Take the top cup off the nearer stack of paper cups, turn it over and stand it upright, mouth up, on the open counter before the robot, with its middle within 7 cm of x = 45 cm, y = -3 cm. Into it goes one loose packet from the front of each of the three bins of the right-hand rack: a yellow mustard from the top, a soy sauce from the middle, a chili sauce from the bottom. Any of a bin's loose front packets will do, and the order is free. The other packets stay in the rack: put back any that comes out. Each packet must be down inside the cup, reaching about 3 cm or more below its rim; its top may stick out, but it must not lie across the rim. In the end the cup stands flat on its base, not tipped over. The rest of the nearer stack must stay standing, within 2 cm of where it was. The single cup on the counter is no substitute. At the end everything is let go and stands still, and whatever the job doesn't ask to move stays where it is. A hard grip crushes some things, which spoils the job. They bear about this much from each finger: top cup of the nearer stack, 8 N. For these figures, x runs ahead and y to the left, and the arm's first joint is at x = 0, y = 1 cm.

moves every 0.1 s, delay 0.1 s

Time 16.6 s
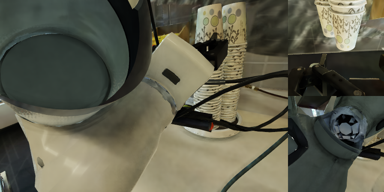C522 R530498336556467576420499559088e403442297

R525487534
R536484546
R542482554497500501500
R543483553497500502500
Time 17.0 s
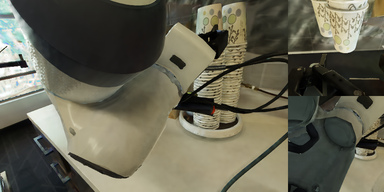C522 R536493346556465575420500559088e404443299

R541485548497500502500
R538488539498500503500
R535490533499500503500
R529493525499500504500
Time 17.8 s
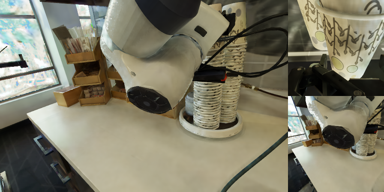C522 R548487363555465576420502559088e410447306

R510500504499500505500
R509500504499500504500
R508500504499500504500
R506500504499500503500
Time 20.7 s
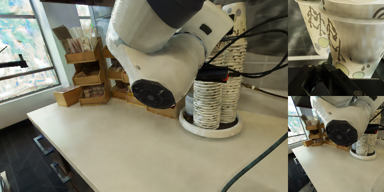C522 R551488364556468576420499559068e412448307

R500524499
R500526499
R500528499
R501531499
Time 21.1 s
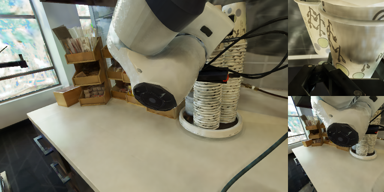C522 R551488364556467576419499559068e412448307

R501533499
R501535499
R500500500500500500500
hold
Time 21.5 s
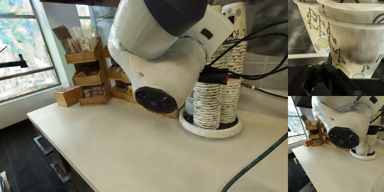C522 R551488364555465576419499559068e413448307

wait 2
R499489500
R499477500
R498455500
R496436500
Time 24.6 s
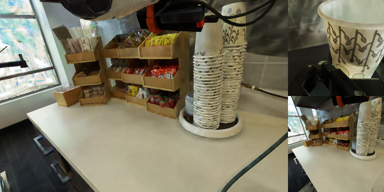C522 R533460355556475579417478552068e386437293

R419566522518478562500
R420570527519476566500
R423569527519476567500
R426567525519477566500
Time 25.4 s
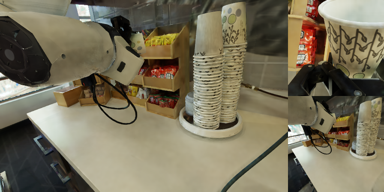C522 R492504369528508596501400508068e374436287

R436574524498498572500
R439574524495499571500
R440576525493500572500
R441580525491500574500
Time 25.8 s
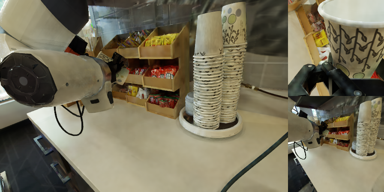C522 R470530377509527596574434512068e377437290

R448582523491500567500
R455581522493500560500
R469579516496500542500
R483577512499500528500
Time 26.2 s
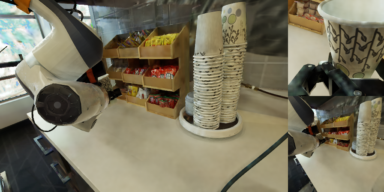C522 R454555382489537592598490516068e389439299

R497566509501500516500
R505556509503501508500
R509538509504501503500
R509522508504501500500
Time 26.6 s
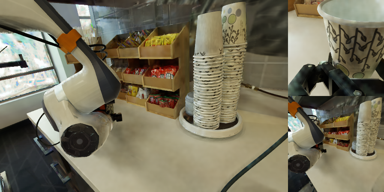C522 R451573383483538591599504516068e403444310

R508507508505501499500
R508500506504502499500
R507499504503502499520
R506499504503502499520
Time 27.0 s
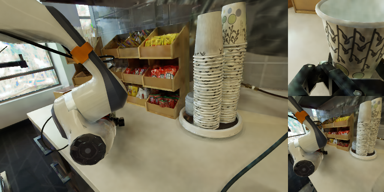C522 R452577384482536592598505517069e408447313

R506499504503502499518
R506498504503502498508
R505494498503501498500
R504492491
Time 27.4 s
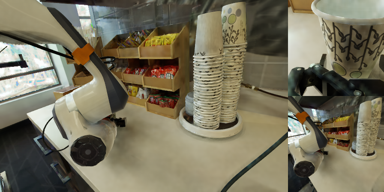C522 R453577384484536592599504516088e408447314

R505486476
R507480463
R508468454501499496500
R508456451500499492500
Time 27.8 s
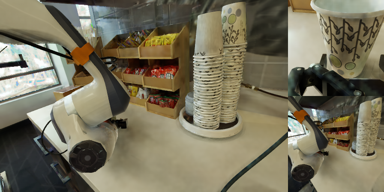C522 R457576377485536592599503516088e407446310

R506439462497499483466
R502426474495498474466
R501413486491498464469
R499403493489497456480
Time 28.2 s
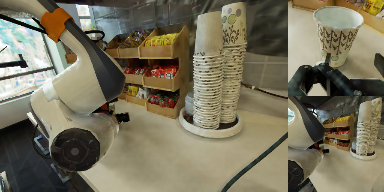C522 R463563368490541591598487517070e396441301

R496404496488497455489
R494410496489497456500
R491431494491498464500
R491452492493499472500
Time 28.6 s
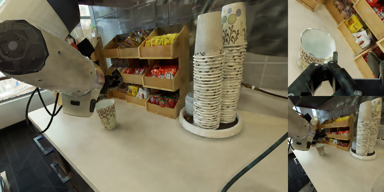C522 R467532369509552585580446524054e367437285

R491477491495499483500
R492493491496499491500
R494502491497500495500
R495505492497500497500
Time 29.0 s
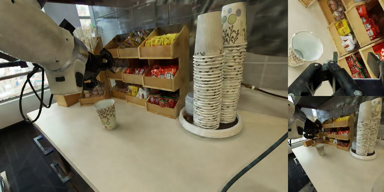C522 R466525368515552584572436526054e356439279

R496504493498500498500
R496502494
R496501495
R497499496
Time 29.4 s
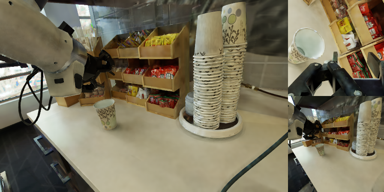C522 R465527367516553583572436527054e355439279

R497498498
R499498499
hold
hold
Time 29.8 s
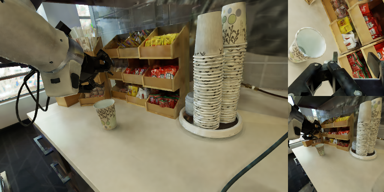C522 R464526367516553583571435528054e354440278

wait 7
R502499500500500499500e500500501
R506492499500500496500e497500503
R512481498500499491500e492500507
R519468497500497485500e486501512
R524453497500496478500e480502518
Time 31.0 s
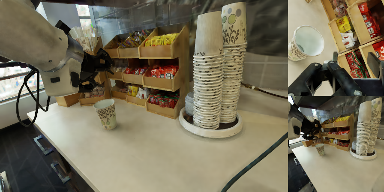C522 R466525366518553583569433528054e353440279

R526441497501494473500e475503524
R526431498500493468500e472504530
R526425498498491464500e471505537
R524422500496490461500e472507544
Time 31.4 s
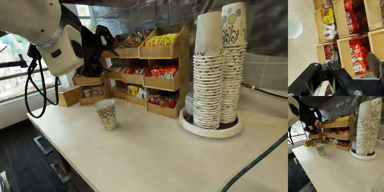C522 R476507362530548582543416533054e346441287

R523422502493489458500e474508551
R521424505489488456500e479509558
R520430510486487456500e484511564
R520437515482487456500e492513569
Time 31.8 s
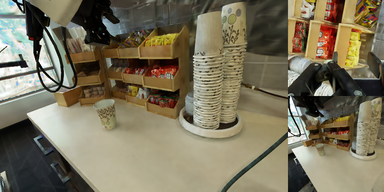C522 R483488361540542581507410543054e340443299

R521447520480486457500e500515572
R523459524477485458500e508517574
R525471527475484460500e517519575
R529484528474483463500e526520573
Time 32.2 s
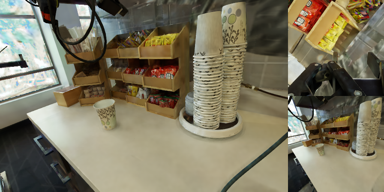C522 R490472366549541577461432561054e340447321

R532496529474482467500e534522570
R536508528475482470500e540523566
R539517526476482474500e545524560
R540524523478483477500e547524553
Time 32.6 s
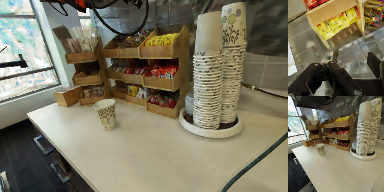C522 R499473372550546574437461567054e347452337

R539528519480484480500e548524546
R537530516482484483500e546524539
R533529514485486486500e543523533
R529525512488487489500e538521527
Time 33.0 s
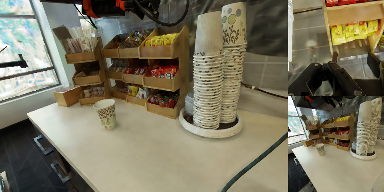C522 R511484375548553570422489561054e361457349

R523519511491489491500e531518521
R517511510494492493500e523514516
R510503510497494495500e514511511
R506498511499495496500
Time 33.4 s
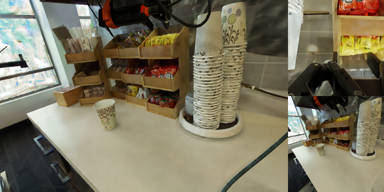C522 R516490375546556569418497557054e368460353

R503496512500496496500
R503495511500496497500
R503496511500496497500
R503496511500496497500
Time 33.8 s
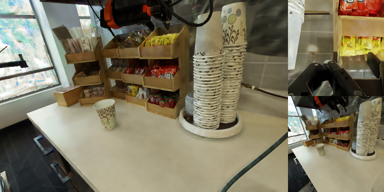C522 R516490375546556569417498556054e369461354

R504498508500497497500
R503499505
R502500502
hold
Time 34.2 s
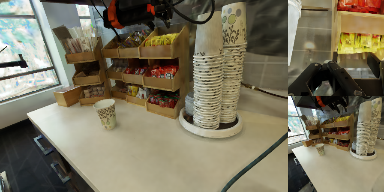C522 R517490378545555570416500554054e370462355

hold
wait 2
R502503505
R505507509
R511515519
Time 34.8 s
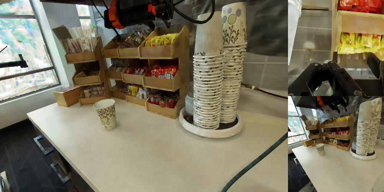C522 R517490378545555571415500553054e370463356

R517521525
R518520523
R517516519
R514509513499503499500
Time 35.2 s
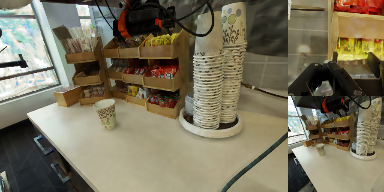C522 R520496385543555572414499552054e373464357

R512504509499503499500
R511502508500503499500
R511502508500503499500
R510502507500503499500
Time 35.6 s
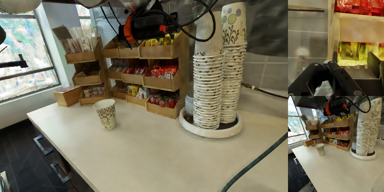C522 R522499389543555572414499552054e375466358

R508502506500503499500
R507500504500503499500
R506498502499503499500
R505497501499503499500
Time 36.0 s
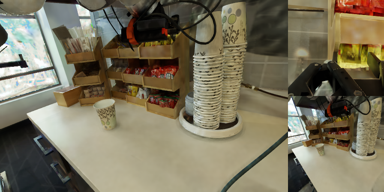C522 R523500390542555572414499551054e376466358

R505497501499503499500
R504498501499503499500
R503499502
R501499502
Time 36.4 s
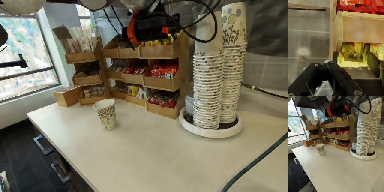C522 R524499390544555571415500553054e377466358

hold
hold
hold
R498500500
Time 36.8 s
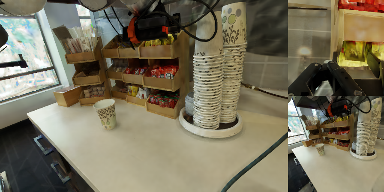C522 R525499390545555570416500554054e376466358

R498501499
R498501499
R499501498
R499501498
R499501498
R499500498
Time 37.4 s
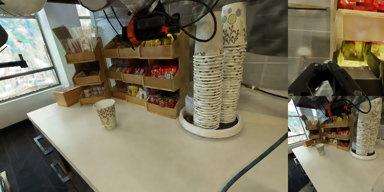C522 R525499390545555570416500554054e376466358

hold
hold
hold
hold
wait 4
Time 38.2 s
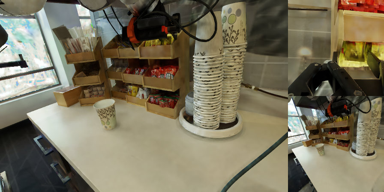C522 R525499390545555570416500554054e376466358

hold
R499500501501500500460
R499500501501500500460
R499500501501500500460
R500499501501500500460
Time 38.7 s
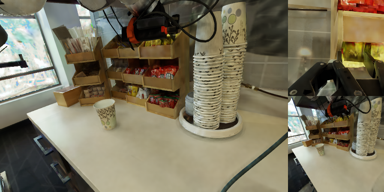C522 R524499390545555570416500554032e376466358

R500495501501500499468
R500490501502500499473
R500476500503500498473
R500465500505500497473
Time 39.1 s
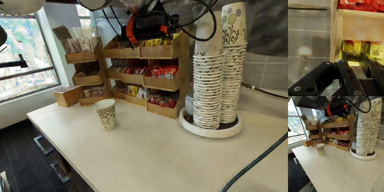C522 R524498390546555570416500554027e375466358

R493461493504499498490
R486463486502499500490
R470480476498499503490
R454497468495499505490
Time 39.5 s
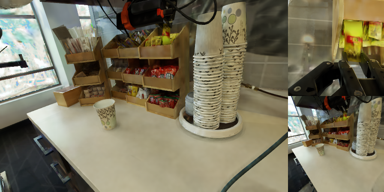C522 R522488387548552571417501555027e372464356

R441522475493501507490
R433540485492502507490
R429554496491504507490
R427561500489505506490
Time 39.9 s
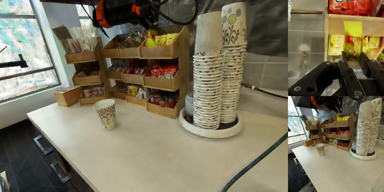C522 R504494380543559568416497555027e358464354

R425564499487507506490
R425564496486508505490
R428562493487509503490
R431559491487510502490
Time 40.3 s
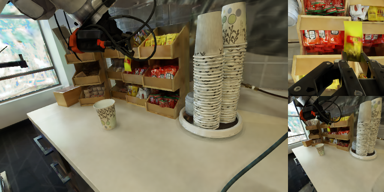C522 R481513383538569561418494558027e337475354

R432559490487510502490
R433561491487509502490
R447550491489508501490
R462538490490507499490e455541473
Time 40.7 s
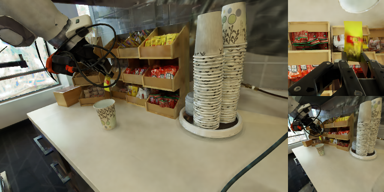C522 R459531384537577552422495562027e317487348

R483521489493506498490e475526483
R496510491496504498490
R504504493497503498490
R507503494497502499490
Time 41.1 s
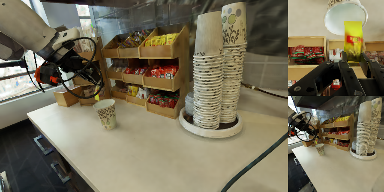C522 R453535383539578548424498565027e309494342

R506503496497502499490
R506502497498502499490
R506502497
R505502499
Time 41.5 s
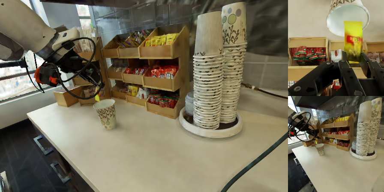C522 R454535382540579547425499566027e309494342

R503501500
R502500502
R500498503
R500498503
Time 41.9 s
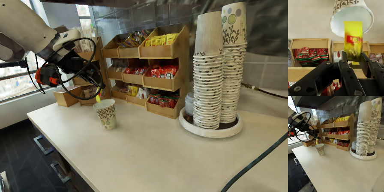C522 R455536381541579545426500567027e309495343

R500499502
hold
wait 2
R499509501
R499518501
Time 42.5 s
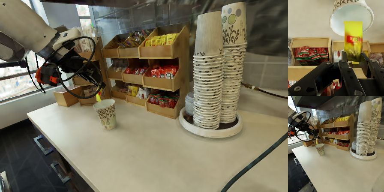C522 R455536381541579545426501567027e309496343

R499537500
R500553498e500496498
R500556495e501494499
R499552495
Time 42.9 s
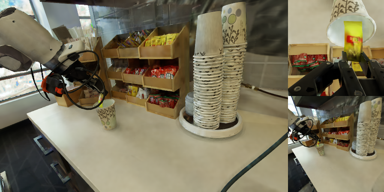C522 R455546383541579545427500568027e309498344

R497537496500497499490
R498525498501497499490
R498512498501497499490
R498505499501497499490
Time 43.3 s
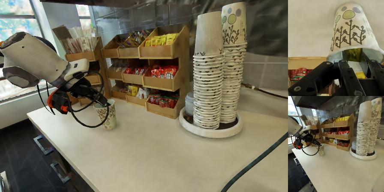C522 R455559382541580544427500569027e309499345

R498501499501497499514
R498500499501497499507
R498500499501497499507
R498500499501497499500
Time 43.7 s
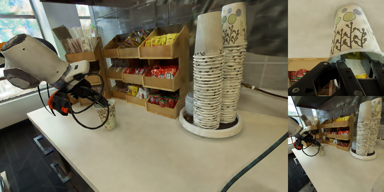C522 R455559382542580544427501568033e310498345

R497492499501497499500e501482493
R497484499e499482491
R497468499
R497456498
